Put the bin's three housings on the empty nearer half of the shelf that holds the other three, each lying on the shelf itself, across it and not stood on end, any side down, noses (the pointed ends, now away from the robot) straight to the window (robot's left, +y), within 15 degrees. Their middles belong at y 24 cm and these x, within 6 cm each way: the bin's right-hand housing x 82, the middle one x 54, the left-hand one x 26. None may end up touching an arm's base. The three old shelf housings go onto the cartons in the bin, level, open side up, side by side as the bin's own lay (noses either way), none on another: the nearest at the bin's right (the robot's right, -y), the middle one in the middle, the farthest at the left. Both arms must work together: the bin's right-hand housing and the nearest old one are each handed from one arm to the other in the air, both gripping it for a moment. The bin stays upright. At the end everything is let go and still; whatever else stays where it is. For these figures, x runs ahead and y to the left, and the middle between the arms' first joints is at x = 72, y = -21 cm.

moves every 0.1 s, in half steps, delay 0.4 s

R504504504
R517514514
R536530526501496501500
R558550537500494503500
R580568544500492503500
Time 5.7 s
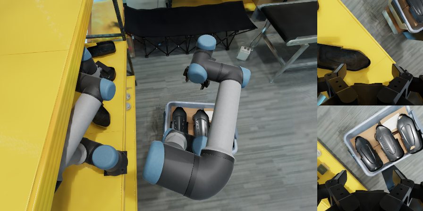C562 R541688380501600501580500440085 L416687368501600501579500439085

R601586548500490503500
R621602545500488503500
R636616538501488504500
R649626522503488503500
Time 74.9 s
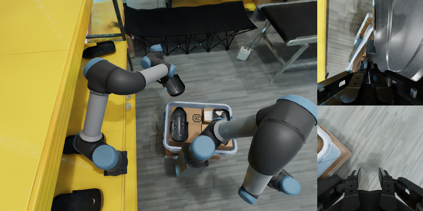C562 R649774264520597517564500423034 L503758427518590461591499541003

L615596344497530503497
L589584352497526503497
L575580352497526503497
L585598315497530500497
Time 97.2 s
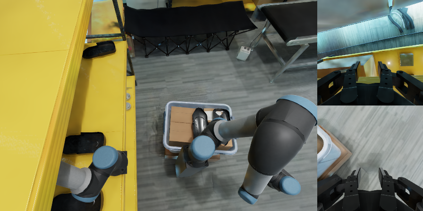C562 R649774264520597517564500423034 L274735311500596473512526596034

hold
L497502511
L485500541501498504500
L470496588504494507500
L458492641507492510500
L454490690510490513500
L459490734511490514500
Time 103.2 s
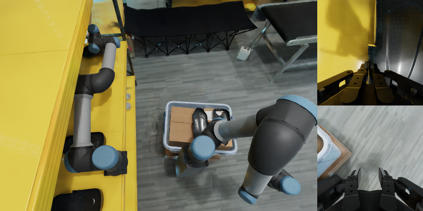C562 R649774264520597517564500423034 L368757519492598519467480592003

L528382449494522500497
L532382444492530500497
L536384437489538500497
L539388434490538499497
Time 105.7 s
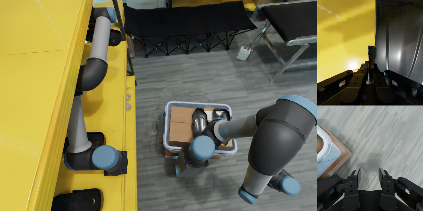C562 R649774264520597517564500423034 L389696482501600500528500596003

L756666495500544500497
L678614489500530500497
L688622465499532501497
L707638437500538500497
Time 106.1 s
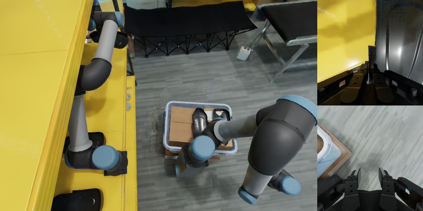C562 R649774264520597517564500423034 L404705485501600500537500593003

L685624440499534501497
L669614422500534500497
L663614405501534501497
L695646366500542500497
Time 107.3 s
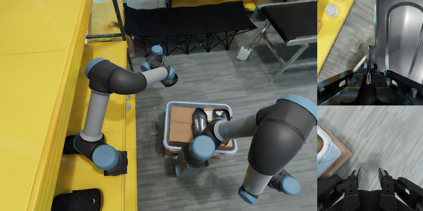C562 R649774264520597517564500423034 L489764452500600500582500558003

L539534454500512500497
L578566403499524501497
L606596346497534500497
L613612301497544500497
L599616267499550499497
L575608249499552499497
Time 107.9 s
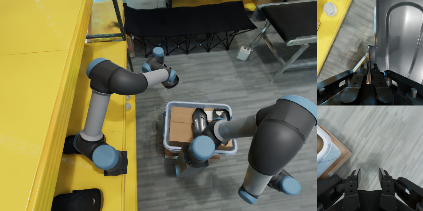C562 R649774264520597517564500423034 L493767448500600500584500554003

L542594251497552500497
L514576268497548500497
L492556302497544500497
L481536347499534499497
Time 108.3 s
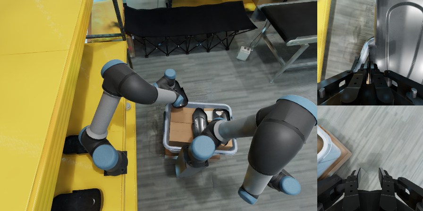C562 R649774264520597517564500423034 L512786412500600498595500530003

L483518405499522499497
L491508458500510500497
L498502490
hold
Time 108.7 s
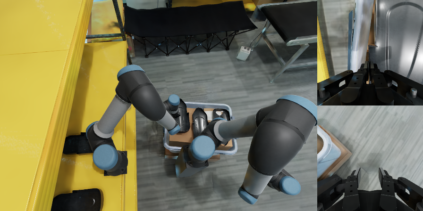C562 R649774264520597517564500423034 L514799372500600497600500501003

hold
hold
L501512499
L501522499
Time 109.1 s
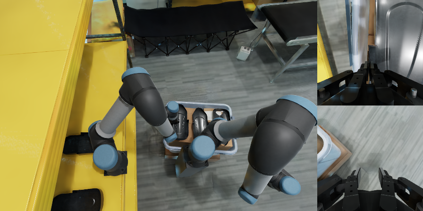C562 R649774264520597517564500423034 L513801364500600497600500494003

L501530499
L500532500
L500532500
L499532499
L500524500
L500520500
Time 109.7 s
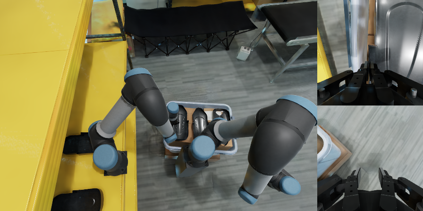C562 R649774264520597517564500423034 L513804364500600497600500494003

L500512500
L499508499
L499504499499498501531
L499504499499498501531
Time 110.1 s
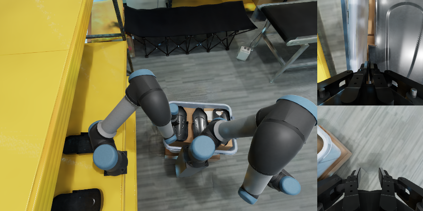C562 R649774264520597517564500423034 L513809363500600497600500494003

L497494503499500501531
L499482507500500500519
L497450517500500500507
L497426525
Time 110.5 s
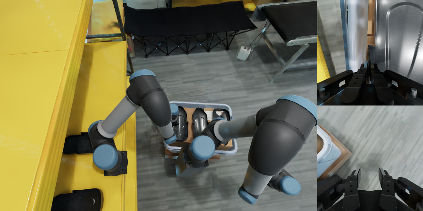C562 R649774264520597517564500423034 L513810363499600497600500494009

L495402534
L493396535
L495390537
L496390538
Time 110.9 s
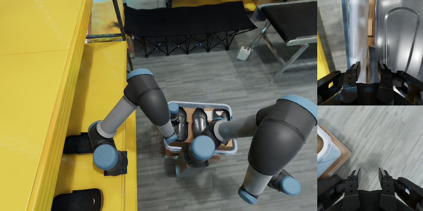C562 R649774264520597517564500423034 L513805365499600496600500494034

L497430525
L499468513
hold
hold
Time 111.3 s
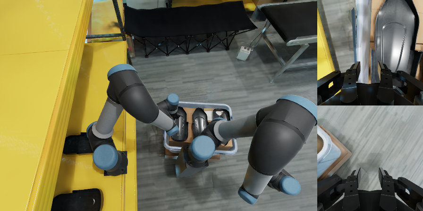C562 R649774264520597517564500423034 L512786371499600496600501494034

hold
hold
hold
hold
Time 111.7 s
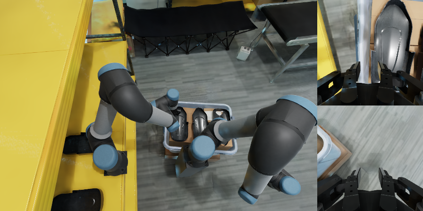C562 R649774264520597517564500423034 L512780373499600496600500494034

hold
hold
hold
hold
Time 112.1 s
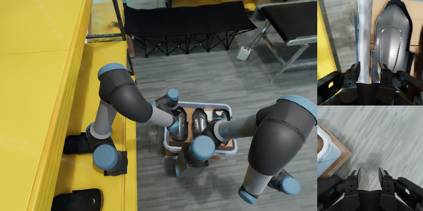C562 R649774264520597517564500423034 L512780373499600496600501494034

hold
hold
hold
hold
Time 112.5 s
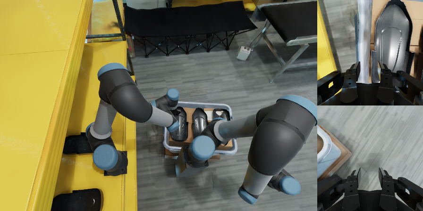C562 R649774264520597517564500423034 L512780373499600496600501494034

done
